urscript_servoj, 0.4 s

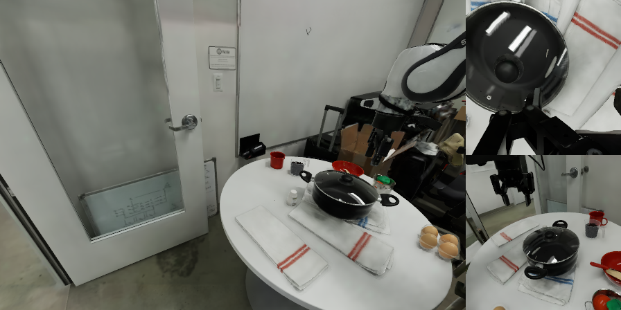R joints -1 17 -3 -132 8 149 -43, 524 -28 293, -1 6 -100, -53 85 5, 72. Camera 346 692 602, 71 -52 -47, -58 -81 2
servoj([-0.0147, 0.2980, -0.0538, -2.3118, 0.1460, 2.6043, -0.7502])
rq_move(37)

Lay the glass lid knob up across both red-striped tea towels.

servoj([-0.0660, 0.4812, -0.0540, -2.1426, 0.0951, 2.6262, -0.9158])
rq_move(36)
